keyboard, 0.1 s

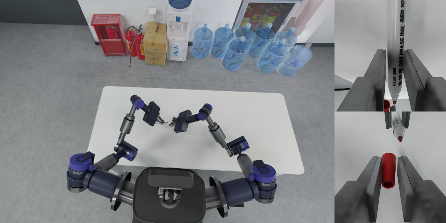R 33 1254 542, -57 80 17, 31 2 95, 13. L -41 1291 576, 57 81 -18, 31 0 95, 14. Camera 1405, 0 89 46, 100 0 0

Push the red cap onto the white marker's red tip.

R> a1 s1 x13 L> x14
